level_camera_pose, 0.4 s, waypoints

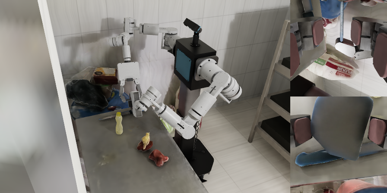R -101 1091 1539, 9 85 -52, -98 -1 -19, 71. L -92 1051 1471, -17 53 83, -10 -85 52, 53. Camera 1232, 0 56 83, 100 0 0
R475773635509585448402499481071 L477763618483553583490415552053

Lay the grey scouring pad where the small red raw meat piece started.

R475773635509585448402499481069 L475772638485553583490415552053
